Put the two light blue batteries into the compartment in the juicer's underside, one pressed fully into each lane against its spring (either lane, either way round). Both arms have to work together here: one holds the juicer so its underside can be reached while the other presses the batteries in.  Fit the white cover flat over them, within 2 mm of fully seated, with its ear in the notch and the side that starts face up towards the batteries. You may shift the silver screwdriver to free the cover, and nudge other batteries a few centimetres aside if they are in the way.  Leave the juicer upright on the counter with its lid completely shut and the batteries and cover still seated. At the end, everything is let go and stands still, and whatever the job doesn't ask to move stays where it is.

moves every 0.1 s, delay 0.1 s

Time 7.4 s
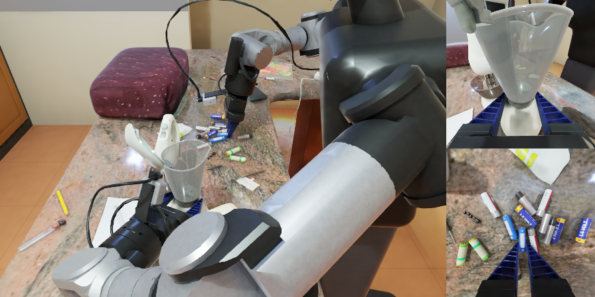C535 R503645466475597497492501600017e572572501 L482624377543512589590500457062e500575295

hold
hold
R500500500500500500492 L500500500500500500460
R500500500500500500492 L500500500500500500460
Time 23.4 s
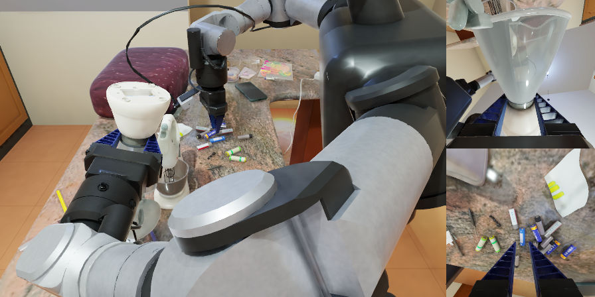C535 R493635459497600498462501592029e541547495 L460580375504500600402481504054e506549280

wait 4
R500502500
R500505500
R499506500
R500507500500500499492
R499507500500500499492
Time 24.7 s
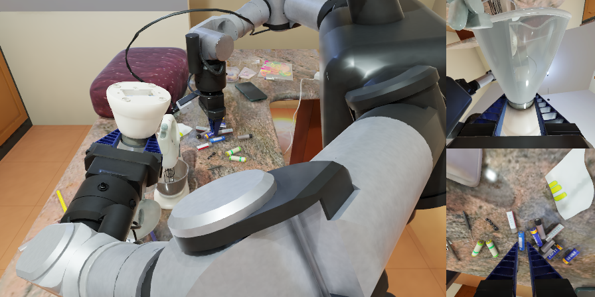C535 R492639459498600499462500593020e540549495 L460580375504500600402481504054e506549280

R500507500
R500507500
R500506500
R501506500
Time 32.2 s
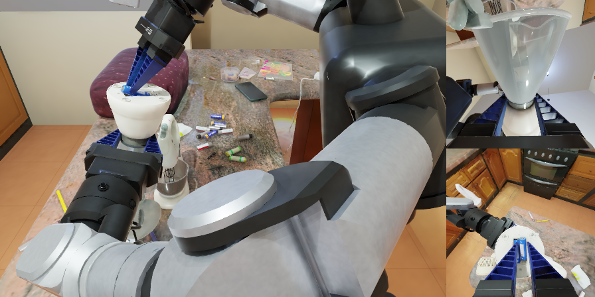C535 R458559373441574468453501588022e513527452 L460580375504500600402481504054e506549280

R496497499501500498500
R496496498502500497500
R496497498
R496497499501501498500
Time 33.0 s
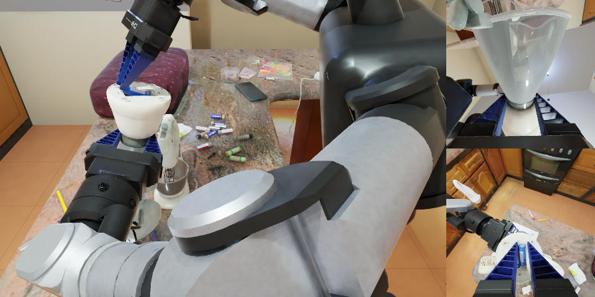C535 R455557372446578470453502588022e513525446 L460580375504500600402481504054e506549280

R497497498
R497499500
hold
R502501500501500500485
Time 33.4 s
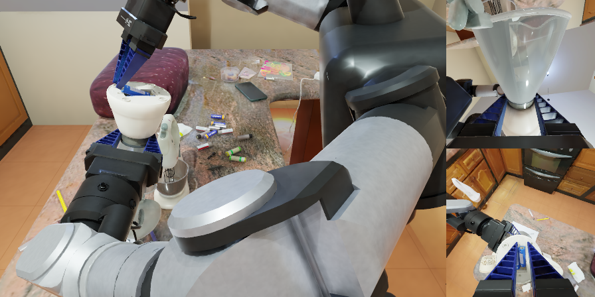C535 R454556372447580470453502588022e513524444 L460580375504500600402481504054e506549280

R504502501501500500485
R506502502500500500492
R505502503
R505502503
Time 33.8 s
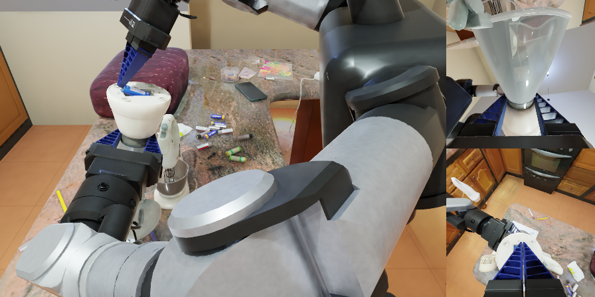C535 R455556372447580471453501588004e513524444 L460580375504500600402481504054e506549280

R505502503
R505503503
R506504503
R504504502
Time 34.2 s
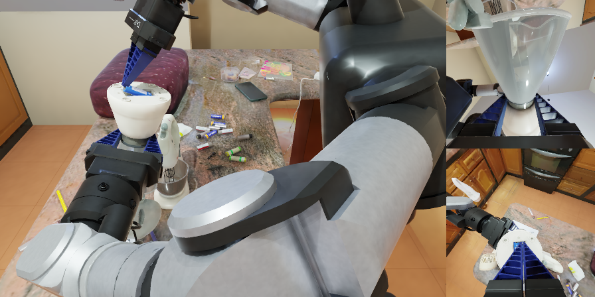C535 R457557373447579470453502588004e513524446 L460580375504500600402481504054e506549280

R502504502
R501505501
R501507500
R500508500
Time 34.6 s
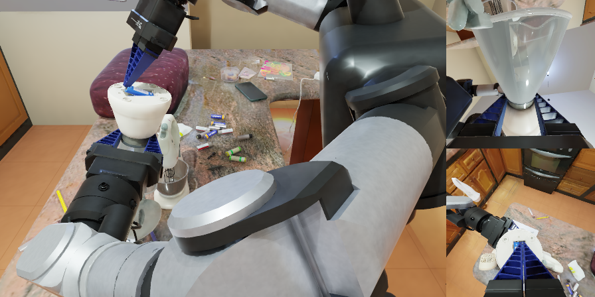C535 R457557373447579470453502588004e513525447 L460580375504500600402481504054e506549280

R500508500
R501507500
R501505499
R499503499
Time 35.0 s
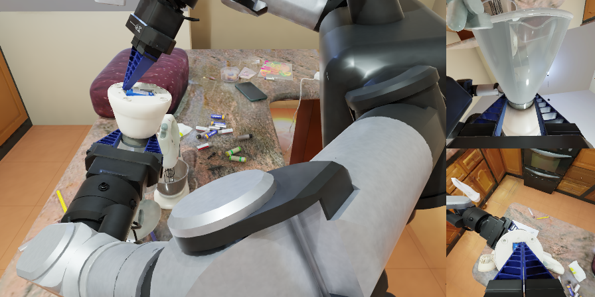C535 R457559373447579470453502588004e513525447 L460580375504500600402481504054e506549280

R497501498
R497500498
R499498499
R501496500 L502500501
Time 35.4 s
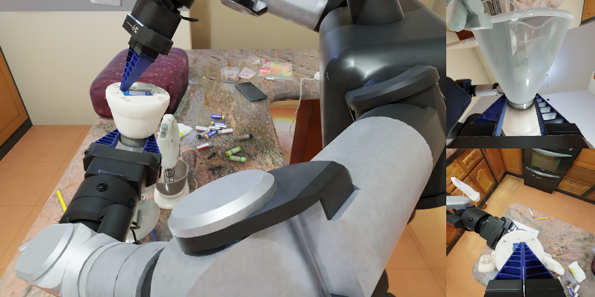C535 R456559372447580470453502588004e513525446 L459580375503500600402481503054e506549280

R501494501 L502500501
R502493501
R502493501
R502495501
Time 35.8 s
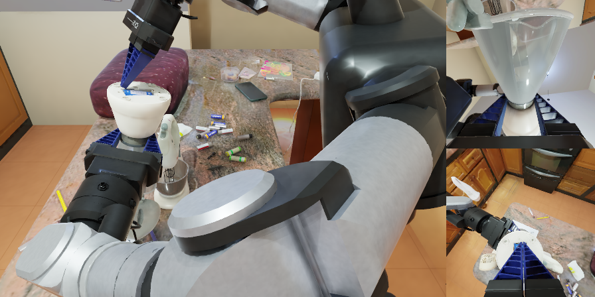C535 R457557373448580471453502588004e513524445 L460580375504500600402481504054e506549280

R503497502
R505499503
R506500503
R504503503
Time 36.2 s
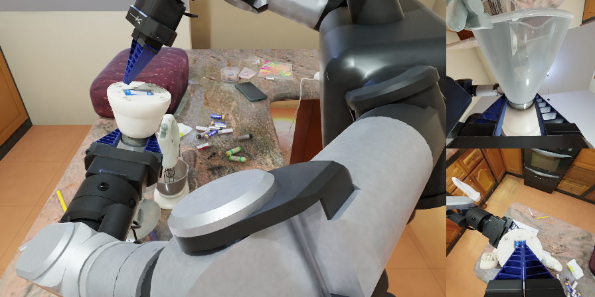C535 R458556373447580471453502588004e513523446 L460580375504500600402481504054e506549280

R503505502
R502504501
R500505500
R499506500
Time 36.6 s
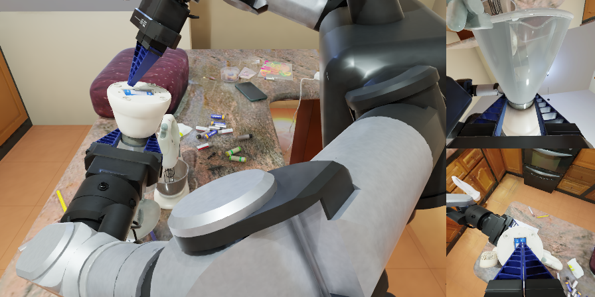C535 R459557374447580470453502588004e513524447 L460580375504500600402481504054e506549280

R499507500
R498507500
R498507500
R499507499
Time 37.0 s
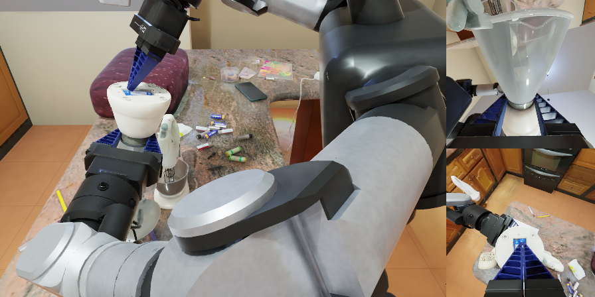C535 R459559374447580470453502588004e513525448 L460580375504500600402481504054e506549280

R500505499
R500504499
R500503499
R500503500
R501503500
R501503499
R500503500
R500503500
R504490502
R507477504
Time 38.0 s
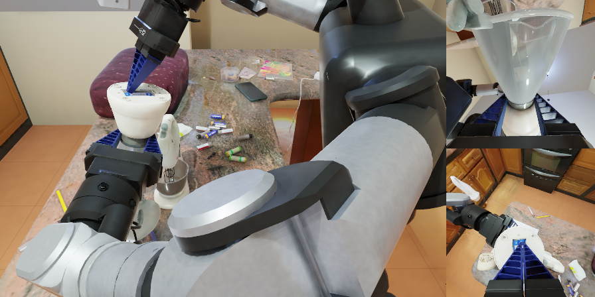C535 R459560374447580471453502588004e513526449 L460580375504500600402481504054e506549280

R520485517499494501507
R532502529498488502507 L499503500
R541520539499483502515 L500502500
R546525540498480502511 L500502500
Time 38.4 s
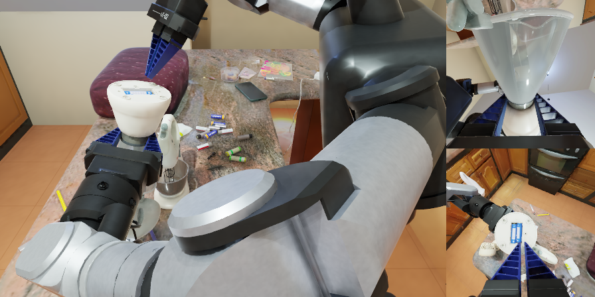C535 R468557382450579464443502582012e517527461 L460579375504500600402481504054e506549280

R547529541497480501516 L501501499
R546530540497482502511 L502501499500501499490
R542531536496484501516 L508500499501504497490
R539532531496485500511 L513499499502506496490
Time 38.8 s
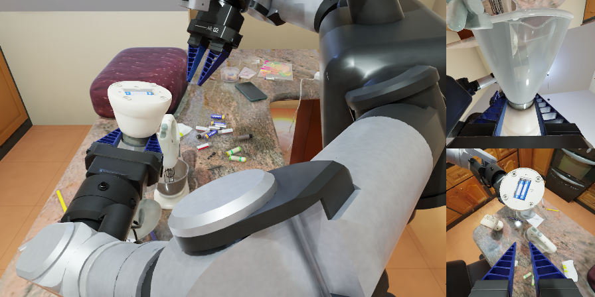C535 R486568399461576448422503563031e532541487 L461580375505499600402482505054e506549280

R539543528492486499507 L515499499502506496490
R541554526489486498500 L515499499502506495490
R538564518486491496500 L515499499502506495490
R532567510484494495500 L515500499501506496490
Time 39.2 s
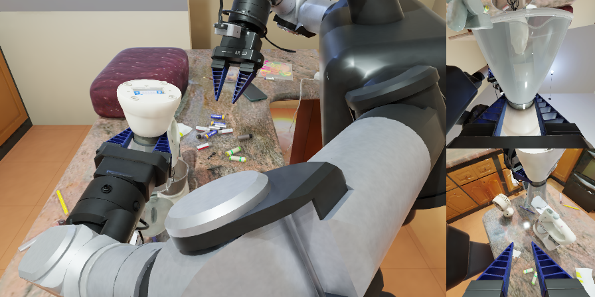C535 R502586409474568432410509543040e559556501 L467579374514495599402488513054e505550280

R530568506485501500500 L514500499501506496490
R527565505486509504500 L512499499501505496490
R529564504490515508500 L506500499501503498490
R528564505493519509500 L502501500
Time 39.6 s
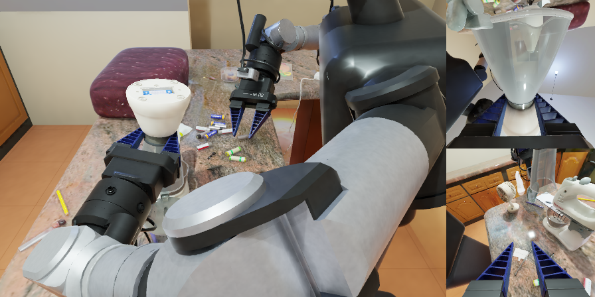C535 R512612412468552421411511544040e591574498 L472578374521493598402492520054e505550281

R530563504500521506500
R530567505506523501500
R520537500504513499500
R509511498500504498500e509495494
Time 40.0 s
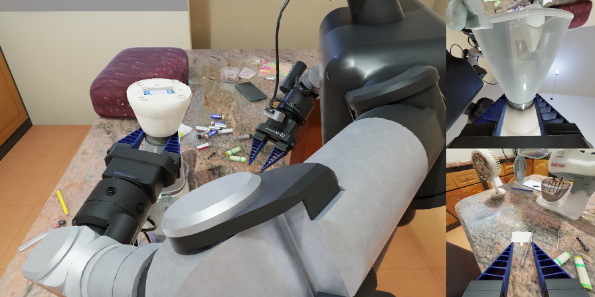C535 R522637414443550435425501567040e622580479 L472578374521493597403492521054e504551281

Re498496506
hold
hold
hold
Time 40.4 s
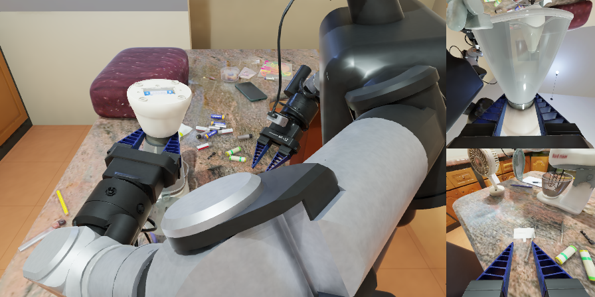C535 R523638414442551436427502568040e624579477 L472578374522493597403493521054e504551281

R501502498
R502504496
R503504497
R503504497e495493511
R504505497e493492513
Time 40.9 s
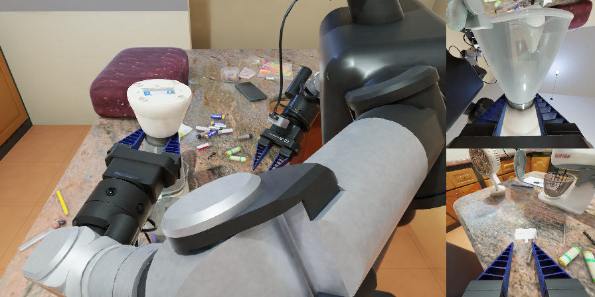C535 R524639413442550436427502568040e624579477 L472578374522493597403493521054e504551281

R504505496
R503506497
R503506497
R502505498e494496509
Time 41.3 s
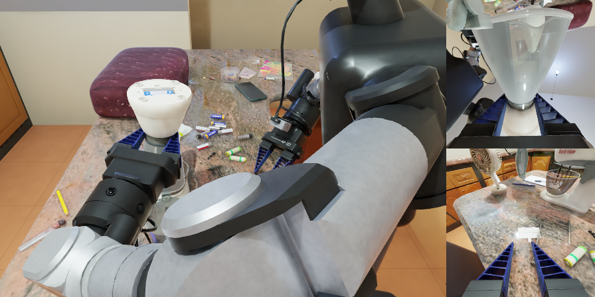C535 R525641411442550436427502568040e623578480 L472578374522493597403493521054e504551281

R501505499e492496511
R501507499
R500507499
R499504500
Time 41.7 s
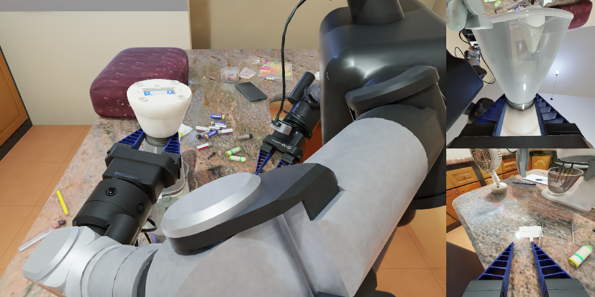C535 R525643411442550436427502568040e621577482 L472578374522493597403493521054e504551281

R499502501e494497507
R498502502500500500511e492497509
R496502502500500500511
R496502502500500500507
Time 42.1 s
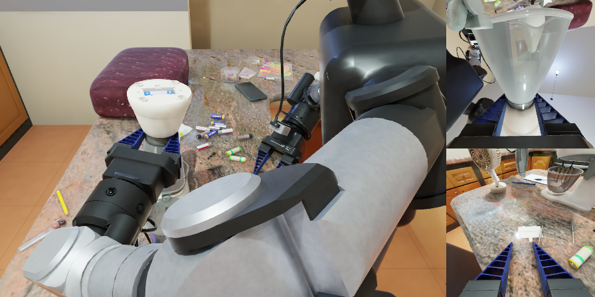C535 R524643411442550436427502568047e619578483 L472578374522493597403493521054e504551281

R496502502500500500513
R495501502500500500512
R496501502500500500507
R496501502501500500512
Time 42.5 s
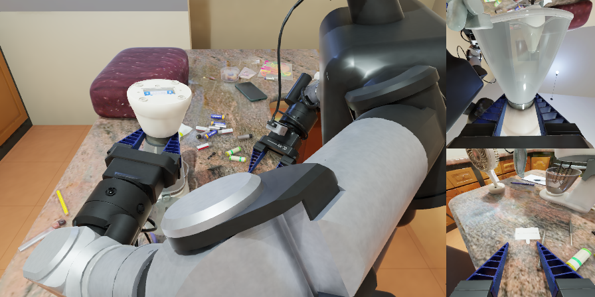C535 R522643411442550436427502568061e618579484 L472578374522493597403493521054e504551281

R495502503501500499512
R496501502500500499507
R495501503500500500512
R495501503500500500511
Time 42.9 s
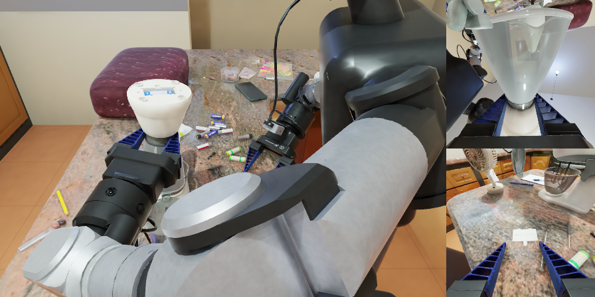C535 R520643411442550436427502568075e617580484 L472578374522493597403493521054e504551281

R496502503500500500507
R497502500
R497502498
R498501497
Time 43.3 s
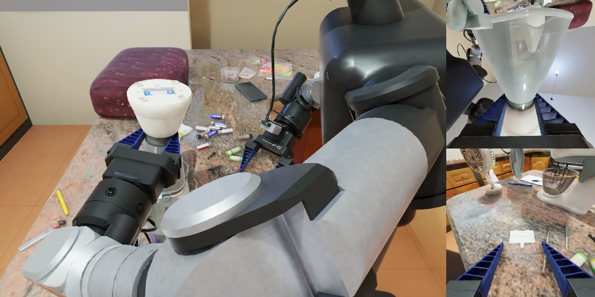C535 R519643412442550436427502568084e615581484 L472578374522493597403493521054e504551281

R498501497
R497501496500500500487
R496500495500500500487
R497500496500500500491
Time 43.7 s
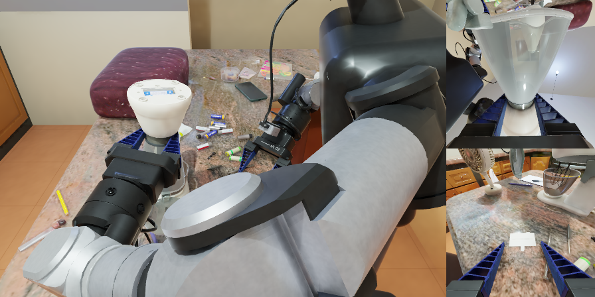C535 R517644410442550436427502568076e615584482 L472578374522493597403493521054e504551281

R498502497
R500505499
R500505500
R500503501
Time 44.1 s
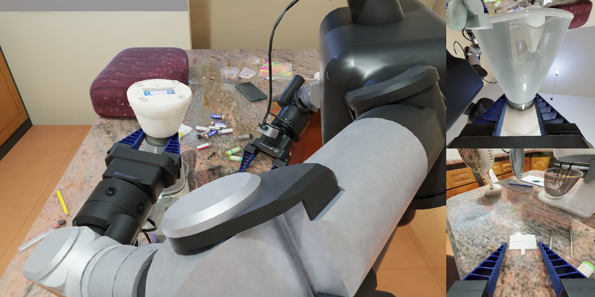C535 R517644409442549436427501568071e615586481 L472578374522493597403493521054e504551281

R501503501
R500500500
hold
hold
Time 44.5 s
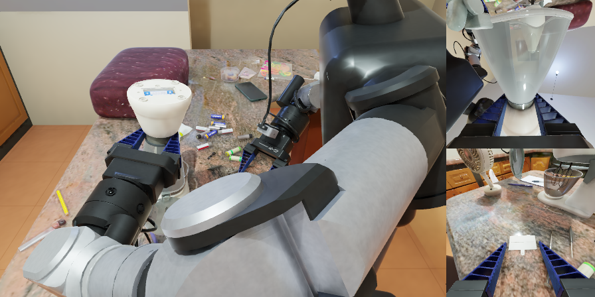C535 R516644409442550436427501568071e615586481 L472578374522493597403493521054e504551281

hold
hold
R501501502
R502502503501501500500
R501501503501501500481
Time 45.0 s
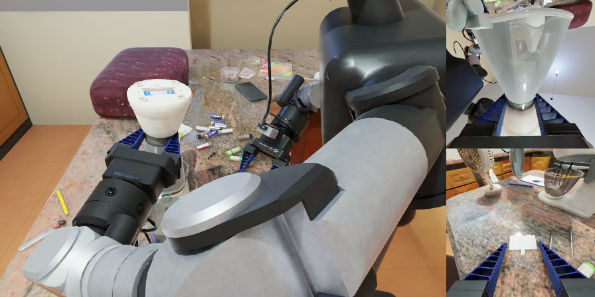C535 R516644409442550436426502568071e615586481 L472578374522493597403493521054e504551281

R501501501500500500481
R501501501500500500489
R501501501500500500495
R501501501500500500495
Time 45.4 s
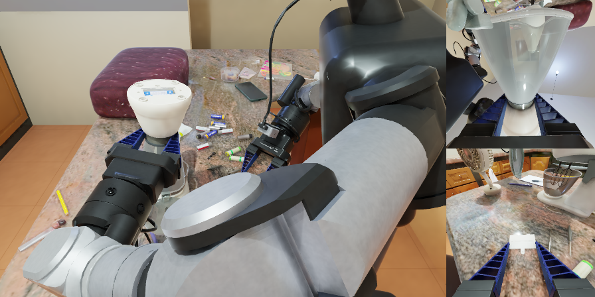C535 R517644410441550436427501568056e615586481 L472578374522493597403493521054e504551281

R501501500500500500495
R501501500500500499505
hold
hold
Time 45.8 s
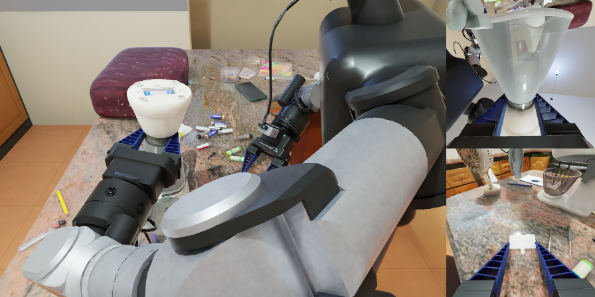C535 R517644410441550436427501568056e616585481 L472578374522493597403493521054e504551281

hold
R499489499
R497478498500499499500
R491459497495492495500
R487449499491485490500
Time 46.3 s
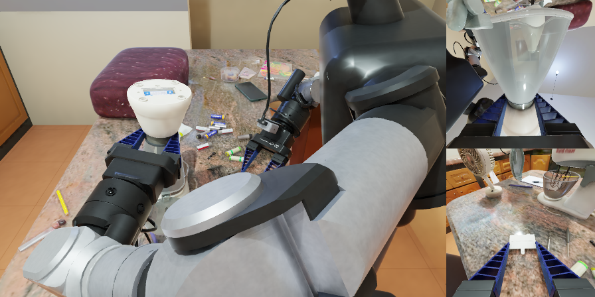C535 R517639409445551434425506566056e613584483 L472578374522493597403493521054e504551281

R481442503495484490500
R482443504498486488500
R482440502500491487500
R481441503503495487500
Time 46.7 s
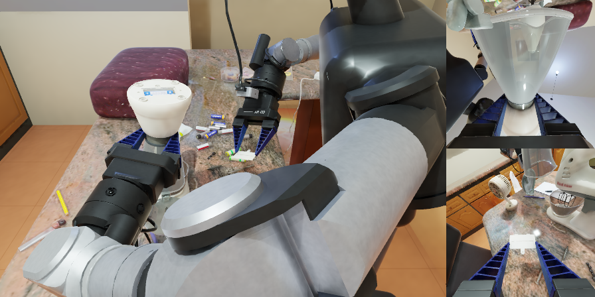C535 R513617409471554421418528549056e588574499 L472578374522493597403493521054e504551281

R483442500502500484500
R482444499500505481500
R483446498498510478500
R483447498497513476500
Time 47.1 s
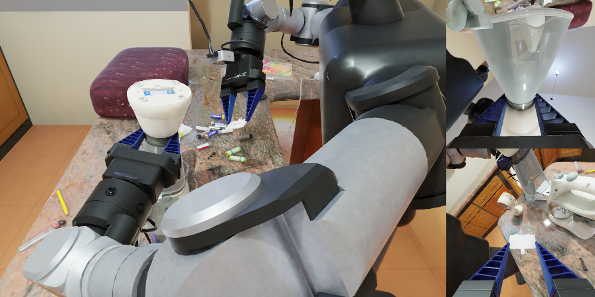C535 R507595409485561422431550552056e565563502 L472578374522493597403493521054e504551281

R484448497496514475500
R483447497495516474500
R484447497495516473500
R484447496495516473500
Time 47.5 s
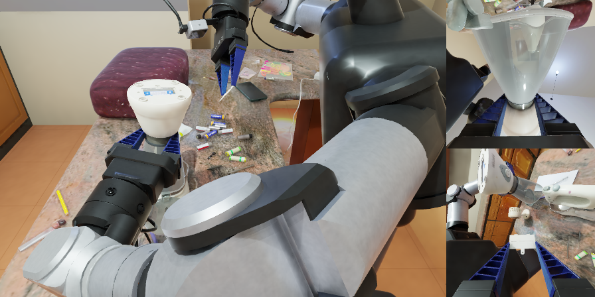C535 R501574408492561421469574560056e551553500 L472578374522493597403493521054e504551281

R483448495495516473500
R483449494495516473500
R482458488496515472500
R481467482497514471500
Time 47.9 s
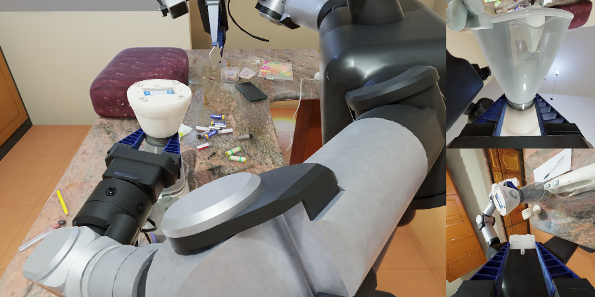C535 R495554406498558418517581556056e540544494 L472578374522493597403493521054e504551281

R480478476498513470500
R479485473499512471500
R478492468500511470500
R477495465500510469500
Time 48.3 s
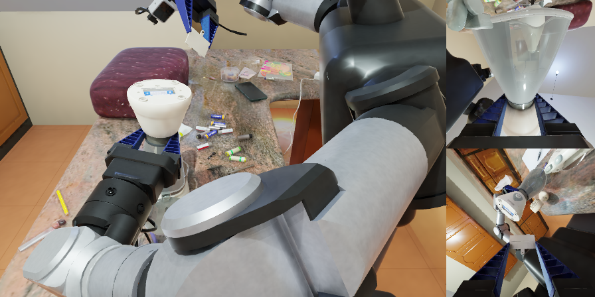C535 R489546398506555417555568549056e529539485 L472578374522493597403493521054e504551281

R477496464501510469500
R476496465501511469500
R476495464500511469500
R476496464500511468500
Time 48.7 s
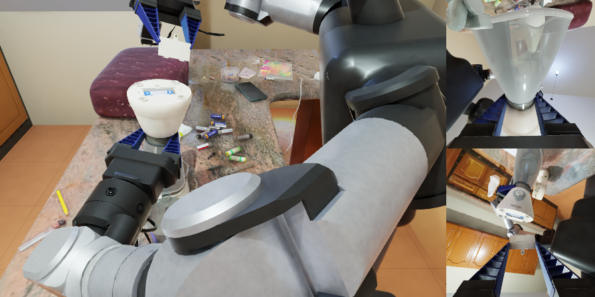C535 R479544382519550415588529537056e517537467 L472578374522493597403493521054e504551281

R486497479500507482500
R495498494500502496500
R499498500
R500499498
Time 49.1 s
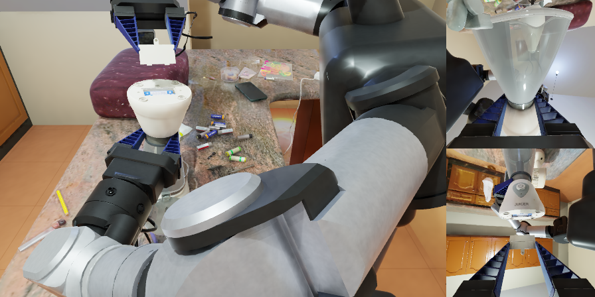C535 R474544376522546414595509530056e513536457 L472578374522493597403493521054e504551281

R500499498
R501499498
hold
hold
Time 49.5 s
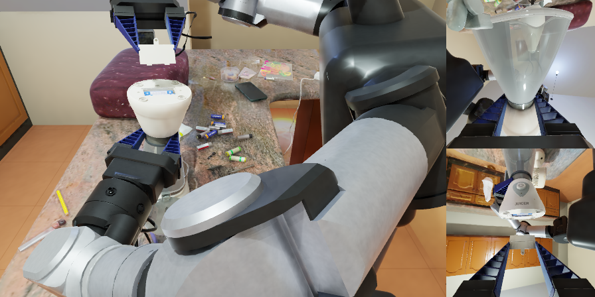C535 R474543375523546414595509530056e512536457 L472578374522493597403493521054e504551281

hold
hold
R500502499498500499500
R500504498496500498500
R500507498495500498500
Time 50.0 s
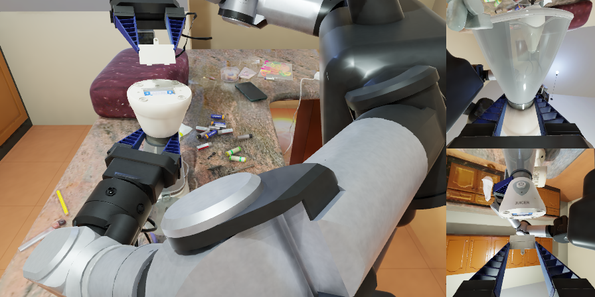C535 R474544375523544413595509530056e512537457 L472578374522493597403493521054e504551281

R501507498494499498500
R501506499495499499500
R500506498496500498500
R501505498495500498500
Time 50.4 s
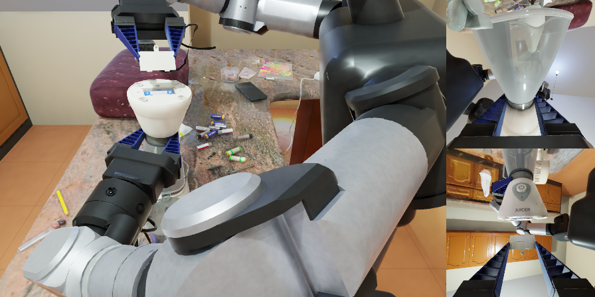C535 R474546374524537410595509529056e512542459 L472578374522493597403493521054e504551281

R501507498494499498500
R501507498495499498500
R500506499496500498500
R500505499495500499500
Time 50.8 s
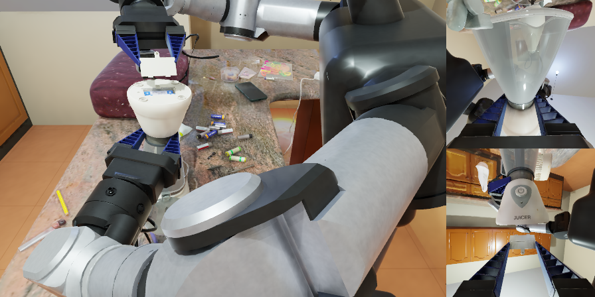C535 R474548373526530408595508529056e512547459 L472578374522493597403493521054e504551281

R501506498495499499500
R501506498495499498500
R500506498494499498500
R499506499495500498500
